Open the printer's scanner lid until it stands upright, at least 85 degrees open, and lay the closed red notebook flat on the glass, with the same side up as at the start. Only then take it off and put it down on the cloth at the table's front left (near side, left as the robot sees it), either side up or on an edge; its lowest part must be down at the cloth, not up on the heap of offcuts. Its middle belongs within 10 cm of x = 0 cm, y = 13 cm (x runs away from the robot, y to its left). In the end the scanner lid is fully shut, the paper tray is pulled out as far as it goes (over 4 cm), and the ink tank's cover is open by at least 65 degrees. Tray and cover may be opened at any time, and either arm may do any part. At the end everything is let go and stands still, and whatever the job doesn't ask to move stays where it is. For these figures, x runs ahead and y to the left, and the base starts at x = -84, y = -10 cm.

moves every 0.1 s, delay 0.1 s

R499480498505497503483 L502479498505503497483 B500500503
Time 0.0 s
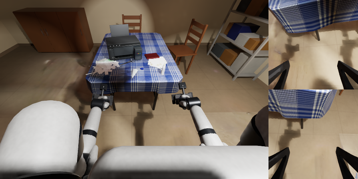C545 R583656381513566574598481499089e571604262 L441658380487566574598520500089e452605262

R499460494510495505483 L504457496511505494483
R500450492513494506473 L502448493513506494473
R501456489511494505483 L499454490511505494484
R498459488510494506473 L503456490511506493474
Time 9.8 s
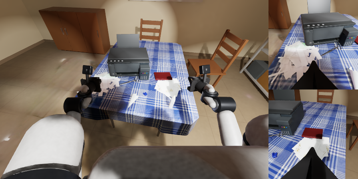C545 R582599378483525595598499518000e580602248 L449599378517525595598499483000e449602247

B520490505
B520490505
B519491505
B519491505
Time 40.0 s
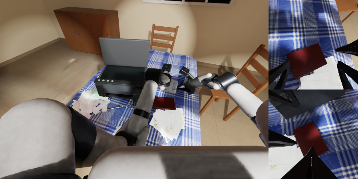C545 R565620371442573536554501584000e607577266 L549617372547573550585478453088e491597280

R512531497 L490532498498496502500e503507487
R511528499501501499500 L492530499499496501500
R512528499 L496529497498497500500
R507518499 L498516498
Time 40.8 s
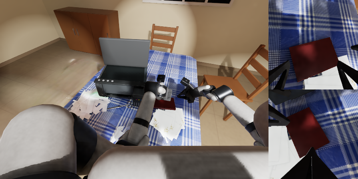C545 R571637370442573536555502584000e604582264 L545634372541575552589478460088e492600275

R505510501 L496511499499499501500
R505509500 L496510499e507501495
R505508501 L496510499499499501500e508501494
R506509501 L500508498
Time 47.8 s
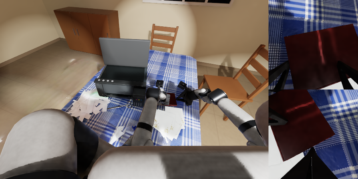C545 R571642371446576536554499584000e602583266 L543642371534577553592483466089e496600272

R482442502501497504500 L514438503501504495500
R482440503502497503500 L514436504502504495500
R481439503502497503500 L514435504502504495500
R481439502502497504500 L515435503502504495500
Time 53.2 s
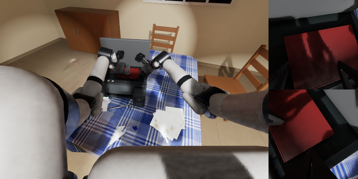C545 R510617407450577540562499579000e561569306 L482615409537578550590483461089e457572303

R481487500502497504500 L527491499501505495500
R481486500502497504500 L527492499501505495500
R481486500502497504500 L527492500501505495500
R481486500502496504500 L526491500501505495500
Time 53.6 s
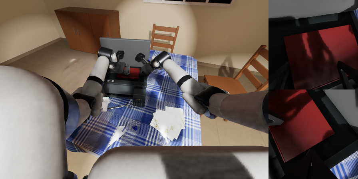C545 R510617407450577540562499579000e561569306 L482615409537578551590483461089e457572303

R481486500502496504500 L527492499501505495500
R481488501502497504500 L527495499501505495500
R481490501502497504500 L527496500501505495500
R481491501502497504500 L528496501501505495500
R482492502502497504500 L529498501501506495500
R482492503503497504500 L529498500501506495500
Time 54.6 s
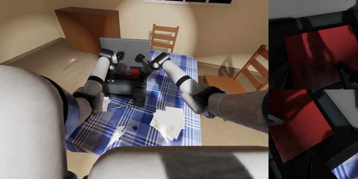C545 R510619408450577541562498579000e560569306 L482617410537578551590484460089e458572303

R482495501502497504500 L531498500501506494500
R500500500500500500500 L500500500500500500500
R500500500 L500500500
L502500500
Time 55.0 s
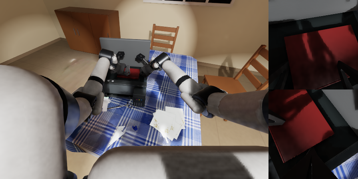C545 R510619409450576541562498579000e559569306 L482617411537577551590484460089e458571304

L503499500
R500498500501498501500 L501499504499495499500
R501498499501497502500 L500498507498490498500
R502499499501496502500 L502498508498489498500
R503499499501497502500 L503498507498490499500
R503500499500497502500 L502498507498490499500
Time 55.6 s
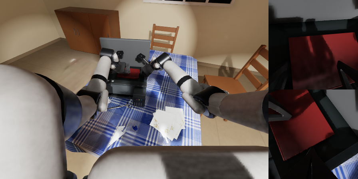C545 R510619408448575540559498581000e560569306 L481617413533578553594480471088e463570305

R503500499500496503500 L501497508498490499500
R503499500501497502500 L501497506499492499500
R505499501 L502498504500496500500
R503499501 L502497503
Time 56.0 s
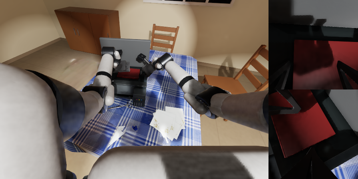C545 R511619408445574538556499583000e562569305 L481617415528579555596478483088e468568308

L501498502
L501498502
L500498502
L500498502
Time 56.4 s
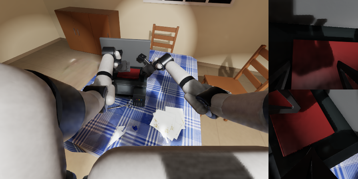C545 R511619408445574538556499583000e562569305 L481617415527579555596478484088e468567308

hold
hold
L501498501
hold
hold
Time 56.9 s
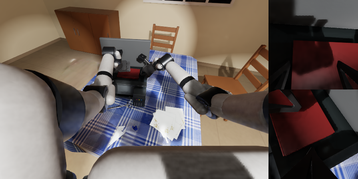C545 R511619408445574538556499583000e562569305 L481617415527579555596478484088e469567308

hold
R500501500 L500500500
R499503500 L500501499
R499505500 L499501498
R499505500 L500502497
R500504501 L499504497
R500503501 L499506496
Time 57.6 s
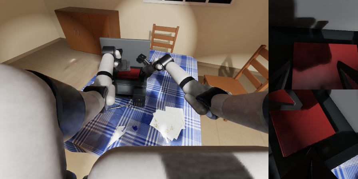C545 R511619408444573538555499583000e562569305 L481615416527578556596479484088e469568308

R500500500 L500500500500500500500
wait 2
R501502500
R498502501 L503502498
R494502501 L507502497
R489499502 L512501497
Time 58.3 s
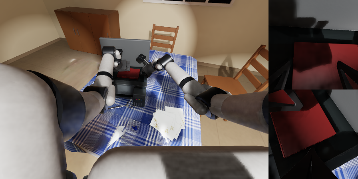C545 R510619408443573538555499584000e562569305 L481615416526578557597479484088e469568307

R488499503 L516504496
R490497503 L516502496
R490494502 L517500496499502498500
R491488501 L518496496499503497500
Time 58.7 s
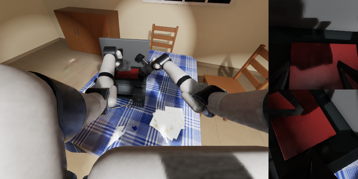C545 R508619409445574538556499583000e560568306 L481615416522579558598482487088e470569307

R491485501 L519491497499503497500
R490480497 L519485493500503496500
R487473493502498502500 L518481489500503496500
R484470484502497502500 L517481482500503497500
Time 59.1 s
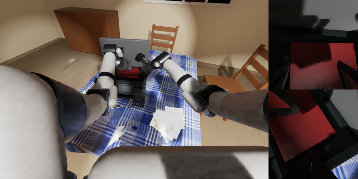C545 R509616408447575538558499582000e561568306 L482611414522579558598483487088e470571306

R482475476501497502500 L516487473499503497500
R483485482501497502500 L517497479498503496500
R485492492501497503500 L520504490498504495500
R486494496501497503500 L521504495499505495500
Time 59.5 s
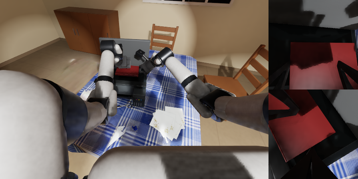C545 R508610403447575539558498582000e566571304 L481604408520578559598484488089e470577303

R485493497501497503500 L521503496499505495500
R484492498501497503500 L521503496499505495500
R484491498501497503500 L520501497499504495500
R484491498501497503500 L520501497499504495500
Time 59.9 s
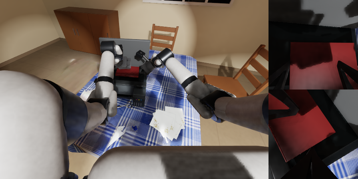C545 R509611402447575539558499581000e566571303 L481605408520579558598484488089e470577303

R484491498501497503500 L520501497499504495500
R484491498501497503500 L520500497499504495500
R484491498501497503500 L520500497499504495500
R484491498501497503500 L520500497499504496500
R484491498501497503500 L520500497499504495500
R485497502501497503500 L521506501499505495500
R485501505501498503500 L523510504499505496500
R484499506502498503500 L524510505500505495500
R483491505503497502500 L523501504501505496500
R484492505503497502500 L525500503500505495500
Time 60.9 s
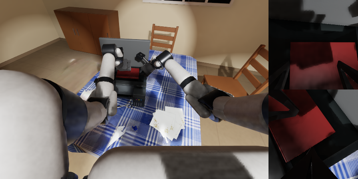C545 R509615403447576538559500581000e564571304 L481610409520579557598484488089e470576303

R484493505502497503500 L526501503500505495500
R484494505502498503500 L526502503500505495500
R483493505502497503500 L526502504500505495500
R482492506503497503500 L526501504500505495500
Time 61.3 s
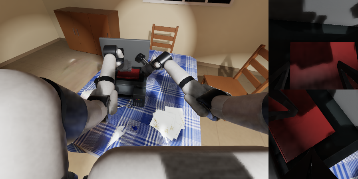C545 R510617405448576539559500581000e563570305 L482612410520580557598484487089e470575304

R482490505503497503500 L526499503501505494500
R481488503503497503500 L525497501501505494500
R480486502503497503500 L525497500500505494500
R480486502503496503500 L525498499500505494500
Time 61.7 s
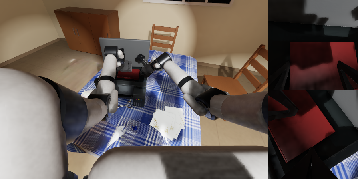C545 R510618406448576539560499580000e562570305 L483613412520579557598485487089e470574305

R480486501502496503500 L525498498500505494500
R480486501502496503500 L526497498500505494500
R480486500502496503500 L525498498500505494500
R480486500502496504500 L525498499500505494500e501498501
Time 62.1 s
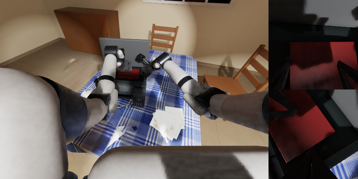C545 R510618406449576539560499580000e561569305 L483613412520580557598485487089e470574305

R480486500502496504500 L525498498500505494500e501498501
R479486500502496504500 L525498498500505495500
R479487499502496503500 L525498498499505495500
R479487499502496504500 L525497498499505495500
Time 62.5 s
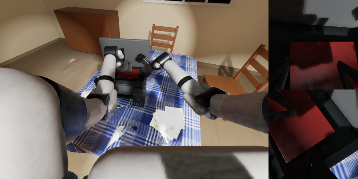C545 R510618407449576539560499580000e561569305 L483613412521579557598484487089e470574305

R479487499502496504500 L524497498500505495500
R479486499502496503500 L524497498500505495500
R479486499502496503500 L524498498500505495500
R479488499502496504500 L524500498500505494500
R479490500502497504500 L524502498500505494500
R478492500502497503500 L525503498500506495500
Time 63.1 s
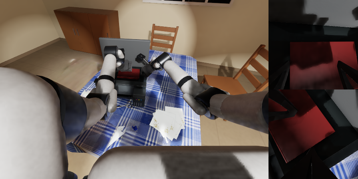C545 R510618407449576539560499580000e561569305 L483613412520579557598484487089e469573305

R479493500502497503500 L525504498499506495500
R479494499502497504500 L526505497499506494500
R478493500503497504500 L525504498499506494500
R500500500500500500500 L500500500500500500500
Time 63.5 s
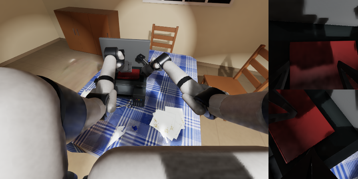C545 R510619407449576540561499579000e561570305 L483615412521579557598485486089e469573305

R500500500 L500500500
hold
R497499500 L503501499
R497498500 L504499500
R499498499 L500501500
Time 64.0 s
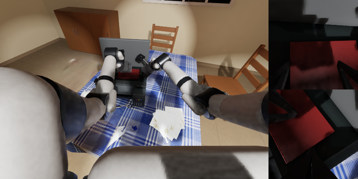C545 R510619407449576540561498579000e561570305 L482615412521579557598485486088e469573305

R501498500 L497501500
R503499500 L496502500
R503500499 L497503500
R503500500 L498505501
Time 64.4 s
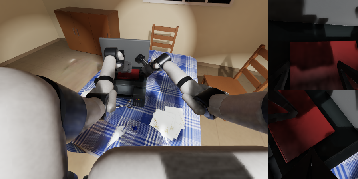C545 R510619407448576540560499580000e561570305 L482615412521579557598485486088e469573305

R502500501 L498507500
R502501500 L498505499
L498503500
R502500500 L497502500
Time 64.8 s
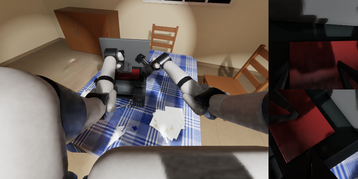C545 R510619407448576540560499580000e561570305 L482616413521579557598484486088e469573305

R502500500 L498502499
L498502499
L497502499
L498501500
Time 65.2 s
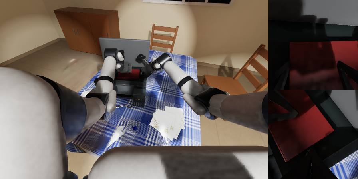C545 R511619407449576540560499580000e561570305 L482617413521579557598484486088e469573305

L498501500
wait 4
R498501500 L502501500
R494502501 L506502499
R490502501 L511501499
R487500502 L513501498
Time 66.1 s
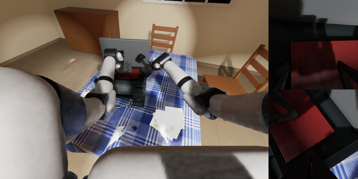C545 R510619407448576540560499580000e561570305 L482617413521579557598484486088e469573305

R490497502 L514498498
R490492501e496500501 L515497498
R489489501 L514492498
R489485501 L516487498
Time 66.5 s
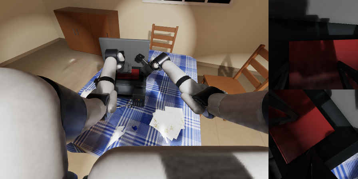C545 R509619407450577540561499579000e560569306 L482617412518580557598486488088e469574305

R487478497 L517481495501502497500
R485472493502499502500 L516478492501502497500
R484473483502498502500 L516480483500502497500
R483477475501497502500 L516483474500503497500
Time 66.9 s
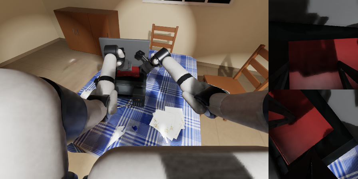C545 R509612406452577542563497578000e561569305 L482610410517580558599487489089e470576304

R484489481500497503500 L517492481499504497500
R486496491500498503500 L520499492499504496500
R486498496500498502500 L521499497499504496500
R485495497500497502500 L521497498500504496500
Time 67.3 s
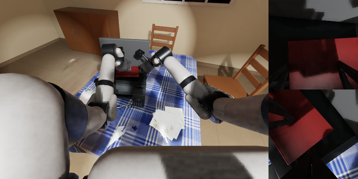C545 R509609401452577542563497578000e565572303 L481607405516580558599488489089e469580301

R485495497500497502500 L521497498500504496500
R485496496500497503500 L521497498500504496500
R485495496500497503500 L520498498500504496500
R485495497500497503500 L520498498500504496500
R485494497500497503500 L520498498500504496500
R485495496500497503500 L520498498500504496500
R485495496500497503500 L520498498500504496500
R485495496500497503500 L520498498500504496500
R477495484500496503500 L513499485500503496500
R470495472500495503500 L506499472500502496500
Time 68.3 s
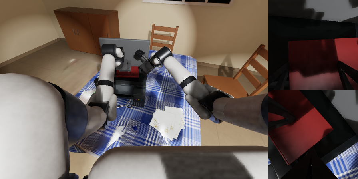C545 R509609401452577542563497578000e565572303 L481607404517580558599488489089e469581300

R465497466500494503500 L501503466499501497500
R465499465500494503500 L502505465499501496500
R466497465500494503500 L502502466499502495500
R466495465500494504500 L502501467499502495500
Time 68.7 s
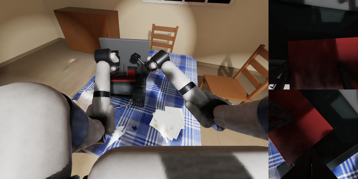C545 R502610390452577541561496579000e566578299 L474608392513580559599488493089e466590292

R465495464500494504500 L501501466499503496500
R464496463500494504500 L500501466500503496500
R466495462499494504500 L501500466499503496500
R467491464500494504500 L502497467500502495500
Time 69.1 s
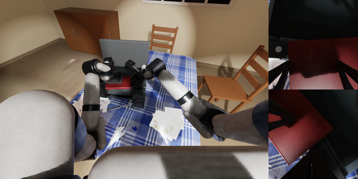C546 R496618376450577539558496582000e568588292 L468616377511580559599489497089e462601279

R467492464500494503500 L502497467500502495500
R468494465499494503500 L502500467500503495500
R469498466499494503500 L503504468500503495500
R468501467500494504500 L501507469500502496500
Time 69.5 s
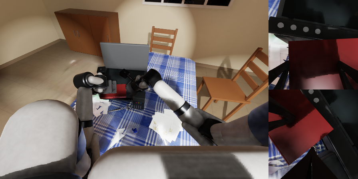C545 R489620362448578536554497584000e567590284 L461618362509580559599488501089e459603264

R469504468500494504500 L501510471500501496500
R469508470500493503500 L501514473500501495500
R469509473501493503500 L501516474501501494500
R468510474500494504500 L502517475501501495500
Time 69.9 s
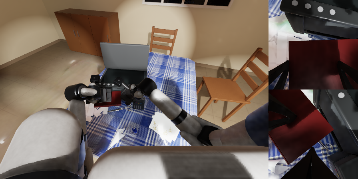C545 R481625353447578533550497587000e565593281 L453623353506580560599489506089e456606254

R469512473500494504500 L502518474500501495500e504507469
R468512474500494504500e493506494 L502518475500501495500e505506469
R468512473500493504500 L502518476501500495500
R468512473499493504500 L502518476501501495500
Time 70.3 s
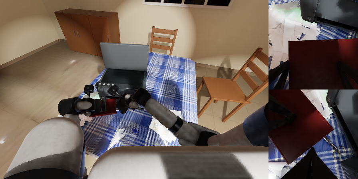C545 R474633344445578531545496589000e563596278 L446631342503580560599489510089e456608241

R467511471500493504500 L501518475501501495500
R468511472500494504500 L502518476501500495500
R468512473500494504500 L503519477501500495500
R468513474500494504500 L503519478501501495500
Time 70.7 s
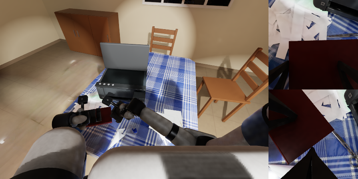C545 R467642335444578527539497592000e561598275 L439640332499580560598489516089e455607228

R469511475500494504500 L504518480501501495500
R472511478500495505500 L507520484501501494500
R475510483500496505500 L509521489501502494500
R477509484500496505500 L511520491501502494500
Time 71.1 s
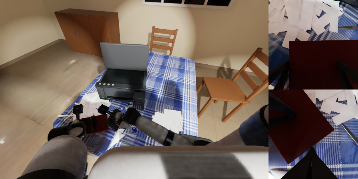C545 R462651329443578524536497593000e559599272 L434648324497580560597488520089e456606219

R478501488500496505500 L512512495501502495500
R481499492500497504500 L514510499501503495500
R482499494501498504500 L516510502501504495500
R483500494501498504500 L517511501500503495500
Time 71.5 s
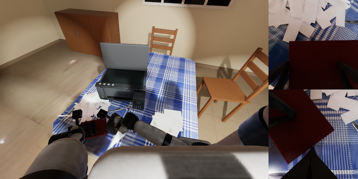C545 R460657326442578523534497594000e557600271 L433653322497580560597488521089e456605216

R483498494500498504500 L518509501500503495500
R483496495500498505500 L518506503501503495500
R483495496500498505500 L518506503502503495500
R484496496500498505500 L519507502501503494500
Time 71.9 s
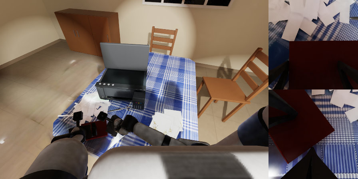C545 R460661325442578523534497594000e556601270 L432657322496580560597489521089e456604216

R484495497500498505500 L519508501501503494500
R484492497501498505500 L519505502501504494500
R484489498501498505500 L519501503501504495500
R483488497500498505500 L518500502501503495500
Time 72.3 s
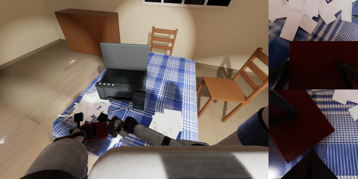C545 R460663325442578523533497594000e556601270 L432659321497580560597489521089e455604215

R484488497500498504500 L519500503501503494500
R484488497500498504500 L519500503501503495500
R484488497500499504500 L519500503501503495500
R484488497500499504500 L519500503501503494500
R484488497500498505500 L519499503501503494500
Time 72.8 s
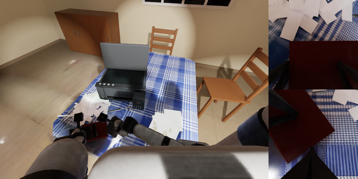C545 R460663325442578523533497594000e556601270 L432659321496580560597489521089e455604215

R484488497500498505500 L519499503501503494500
R484488497500498505500 L519499503501503494500
R484488497500498505500 L519499503501503494500
R484488497500498505500 L519499503501503494500
R484488497500498505500 L519499503501503494500
R485489498500498505500 L519500503501503494500
R485491498500497505500 L519502503501502494500
R485492498500497504500 L519503503501502494500
R485493498500496504500 L520504503501501495500
R484492498501496505500 L519503503502501495500
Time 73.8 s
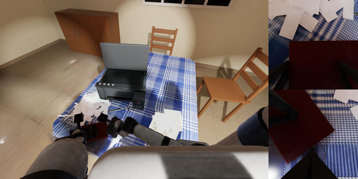C545 R460664325442578522533497595000e556601270 L432661321496580559597489521089e455604215

R485492498500496505500 L519503503502501494500
R486494497499497504500 L520504502501501494500
R500500500500500500500 L500500500500500500500
R500500500 L500500500
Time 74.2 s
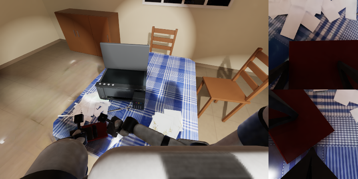C545 R459664326441578522531497595000e556600271 L432662321494580560597490523089e456605215

R501501499
L503499501
L503498501
L503499501
R501500500 L500499500
R502500501 L497499499
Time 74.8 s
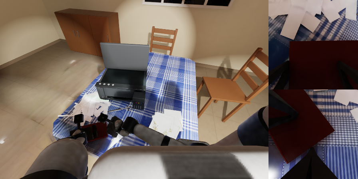C545 R459664325441577522531497595000e556601271 L431661321494580560597490523089e456605215

R503495501 L495494499
R503490501 L496490498
R503480502 L496481497
R503474501 L498472498
